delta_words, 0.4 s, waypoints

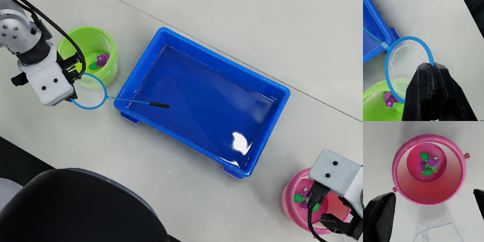R 249 581 20, -10 99 6, 58 1 82, 79. L -196 598 197, 28 89 -35, -85 6 -52, 3. Camera 744, 0 97 24, 100 0 0

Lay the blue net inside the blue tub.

R right 0 open 1 L right 164 down 27 away 12 cw 3 tipright 5 close 3
